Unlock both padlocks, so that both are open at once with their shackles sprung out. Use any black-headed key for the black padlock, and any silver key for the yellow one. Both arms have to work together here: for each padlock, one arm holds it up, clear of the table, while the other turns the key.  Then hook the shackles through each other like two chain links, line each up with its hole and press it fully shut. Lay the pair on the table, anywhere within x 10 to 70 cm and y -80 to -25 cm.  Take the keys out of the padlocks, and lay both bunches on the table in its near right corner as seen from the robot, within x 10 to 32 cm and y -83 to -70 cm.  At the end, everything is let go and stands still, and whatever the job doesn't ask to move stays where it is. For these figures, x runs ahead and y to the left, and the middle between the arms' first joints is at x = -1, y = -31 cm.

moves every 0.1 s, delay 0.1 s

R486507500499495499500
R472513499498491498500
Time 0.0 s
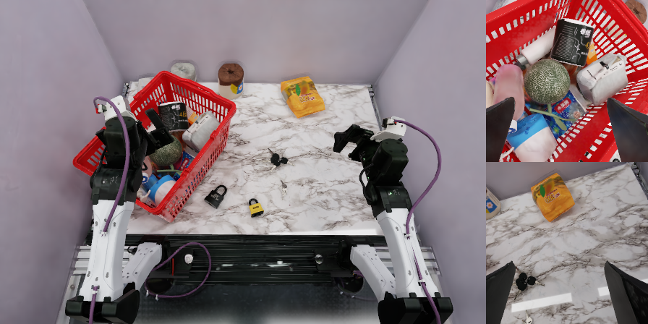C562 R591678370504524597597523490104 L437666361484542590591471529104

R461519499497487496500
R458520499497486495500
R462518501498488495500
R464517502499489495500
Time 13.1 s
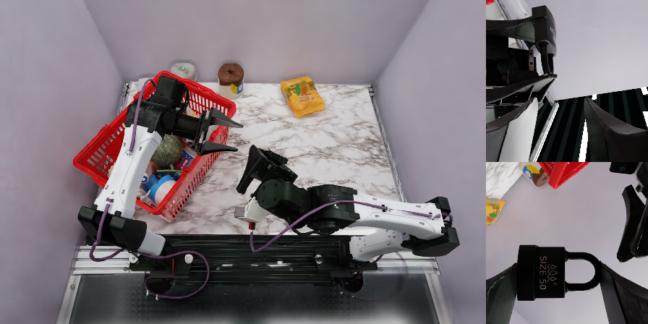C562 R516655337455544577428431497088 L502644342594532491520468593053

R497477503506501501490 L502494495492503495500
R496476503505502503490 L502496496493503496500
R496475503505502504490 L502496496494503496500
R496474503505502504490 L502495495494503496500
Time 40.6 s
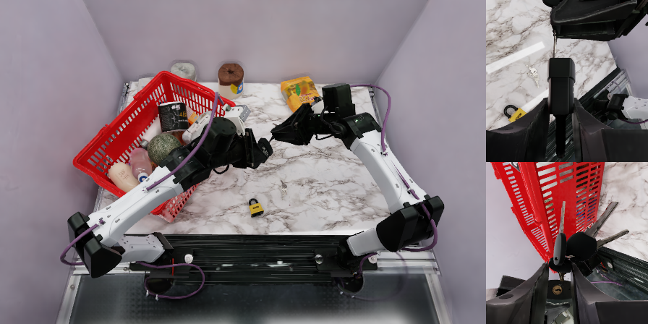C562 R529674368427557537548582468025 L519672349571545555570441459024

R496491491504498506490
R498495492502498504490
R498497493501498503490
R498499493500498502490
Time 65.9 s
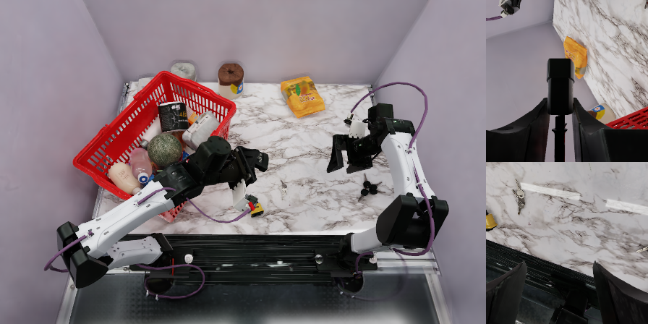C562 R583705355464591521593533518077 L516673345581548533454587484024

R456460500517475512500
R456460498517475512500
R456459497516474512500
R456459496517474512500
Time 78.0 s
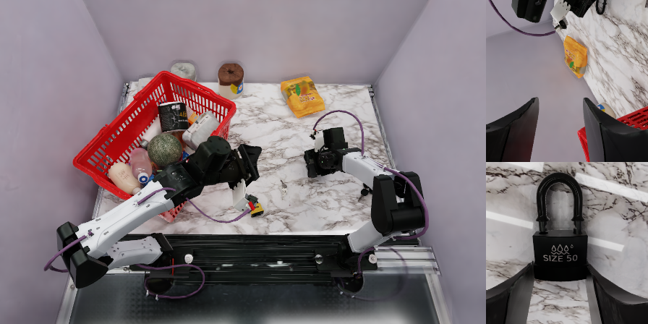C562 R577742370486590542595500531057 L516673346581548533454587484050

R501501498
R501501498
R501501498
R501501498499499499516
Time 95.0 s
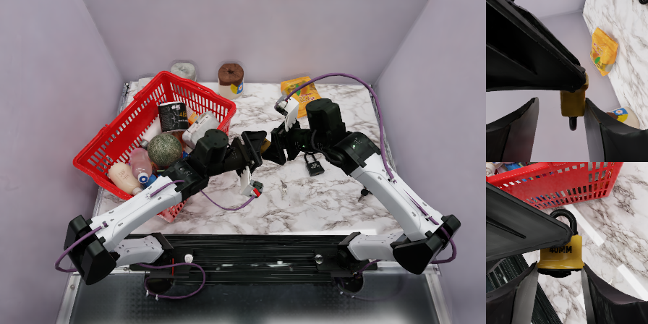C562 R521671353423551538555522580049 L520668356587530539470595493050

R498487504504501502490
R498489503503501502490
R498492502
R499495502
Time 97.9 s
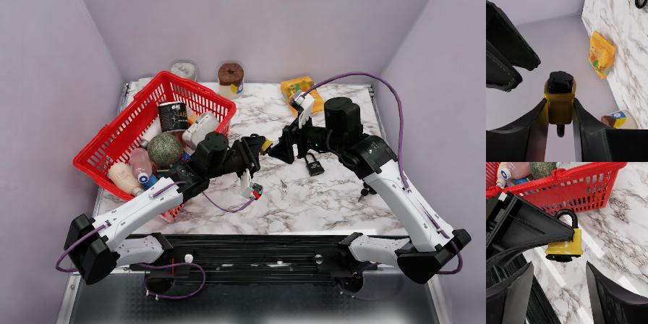C562 R526663352419543540554525580061 L521673356588528538472596494025

R506516486481495506500 L497477498513498486490
R504515487480495506500 L496475498514497485490
R503515487480495507500 L496475499513497485490
R502515489479495507500 L496476499513496485490
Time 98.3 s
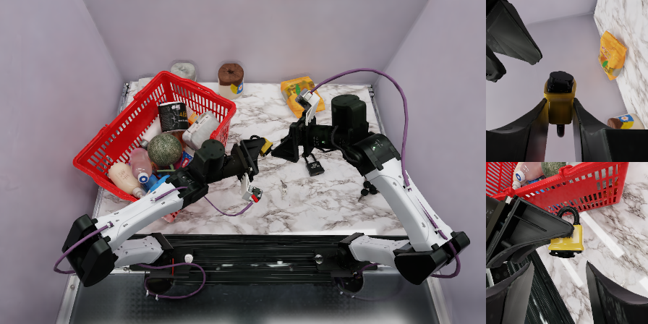C562 R528662351415540534549539578061 L521672355590518539480598502025

R501516490478495508500 L495475499513496485490
R501514493476495510480 L494475498514496484490
R501513493474495512480 L493476498515496483490
R501510494473495513482 L493476498516495482490
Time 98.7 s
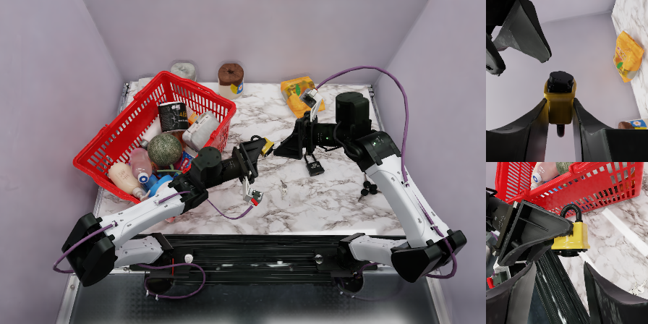C562 R528663350411536527544553572049 L521670354591507540488599510025

R500508493472495514495 L493476499516495481490
R500506493474495513500 L494477500515495482490
R500505493476495512500 L493480501513495483490
R500505493478496510500 L492480500513495484490
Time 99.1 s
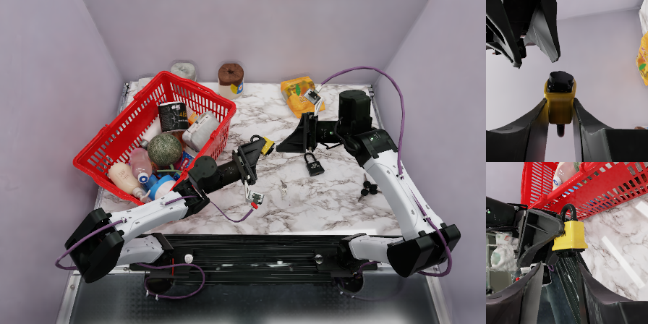C562 R529662351406527518533574559038 L522668353591490540501598522025

R500505494479496510500 L492480499512495485490
R499506495479496509500 L492481498512495485490
R498506496480497509500 L491483498511495486490
R496508497483497506500 L490486499509495488490
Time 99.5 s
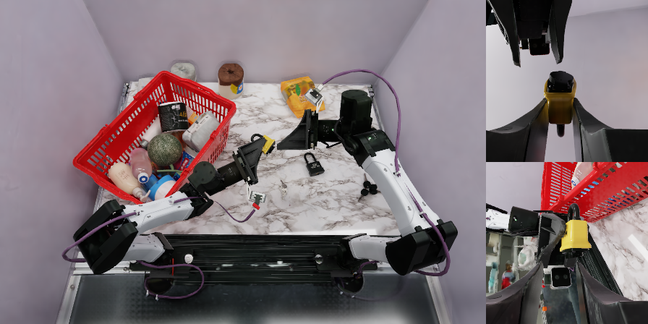C562 R528660350403520513524584549038 L522666353589477539511595530025

R494509497487498503500 L490487499507495490490
R492509498490498501500 L490488499506495492490
R491512498492498500500 L491490500504496493490
R491514498492499499500 L492495501503496495490
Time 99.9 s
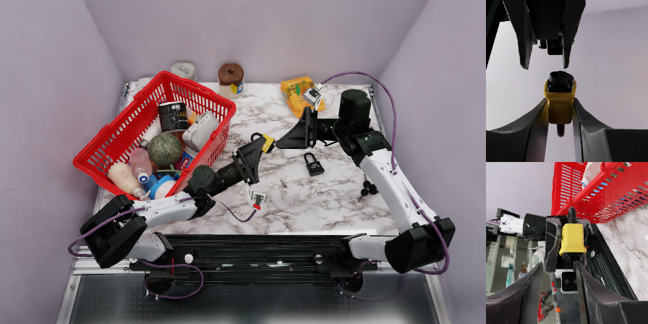C562 R527659351402517512520588544038 L521663352587470538516592535025

R494514497493499499500 L493498502501496496490
R497515498493500498500 L494500502500496497490
R499517499493500498500 L495499502500497498490
R499517499493500497500 L498499501
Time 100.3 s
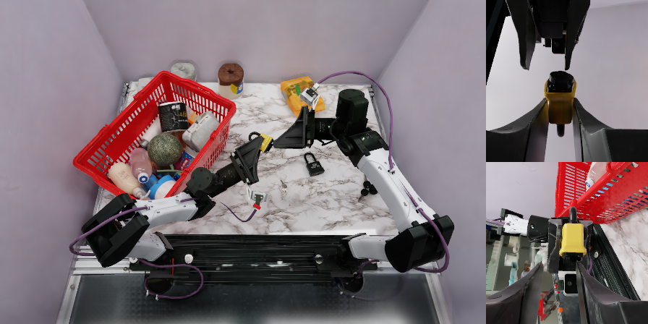C562 R525658351402515510518588543038 L520662353585466540519591537025

R499517499493500497500
R499515499494500498500
R500512498495500498500 L501502500
R500508498496500498500 L501502500
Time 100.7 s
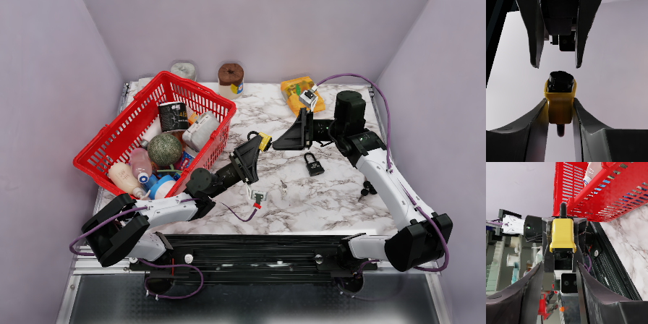C562 R525662351402517510519589540038 L519662353584465541519591538025

R500502499 L501502500
L501502499
R500498500 L501502500
R500496500 L501502499
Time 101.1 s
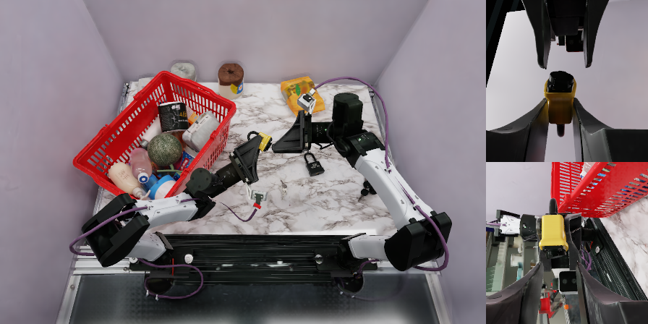C562 R525664350402519509521591536038 L519662353584465541519591538025

R500496500
R500496500
R500495500503500501500
R500496500
R500496500
R500496500
R500496501
R500496500
R500496500
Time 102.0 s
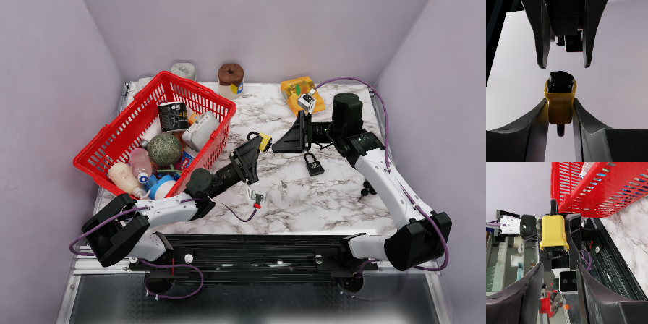C562 R525664350402519509521591536038 L519662353584465541519591538025

R500497500
R500497499
R500498499
hold
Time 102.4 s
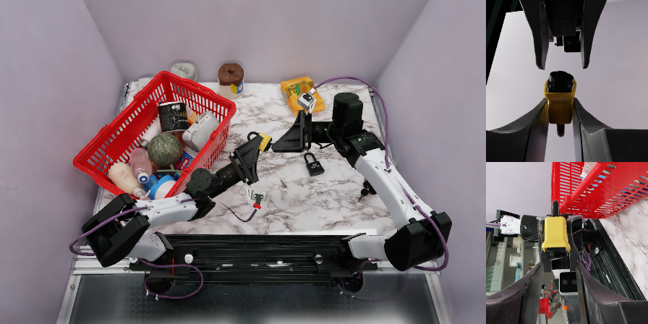C562 R525663351402518510521590538038 L519662353584466541519591537025

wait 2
R497499499
R494500499501499501500
R492501500
R491502500
R491504502498500501500
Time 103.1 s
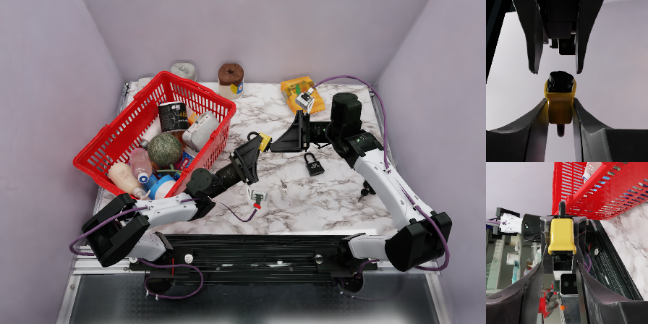C562 R523662350402517509519589542038 L519663353584466541518591537025

R490506502497500501500
R493508503496501501500
R495509503495501500500
R496511502495500500500
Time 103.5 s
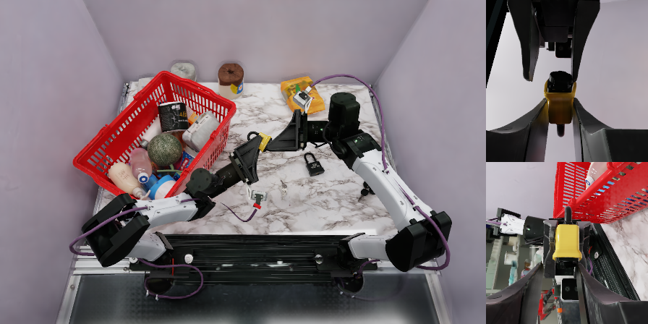C562 R521661350402515509518588543038 L519662353584465541519591538025

R497511502495500500500
R498511502495500500500
R498511502495500500500
R498511501495500499500
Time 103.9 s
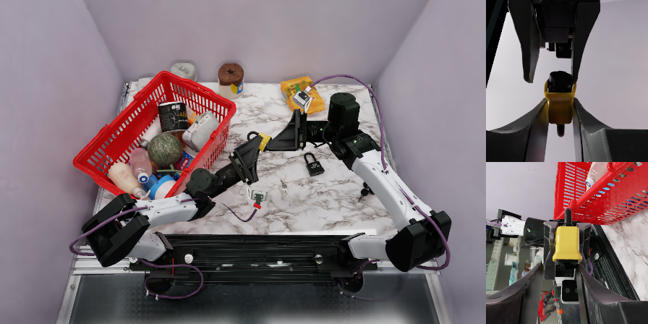C562 R521661350402515510518589543038 L519662353584466542519591538025

R499510501495499499500
R499508501496499499500
R499507500497499499500 L500498499
R500505500 L500497499
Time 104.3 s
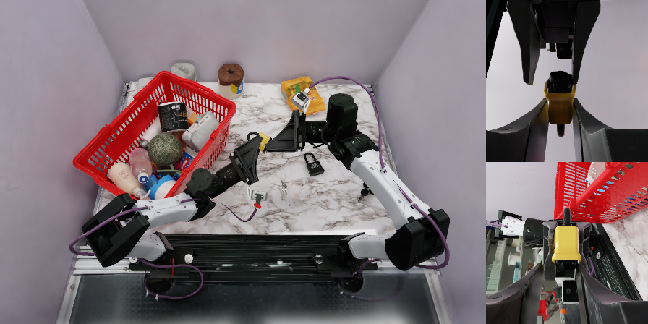C562 R521663350402515508517590540038 L519663353584467543517591537025

R500503500 L500496498
L500496498
L500496499
L500496499
L500496498
L500496498
L500496499
L500496499
L500496499
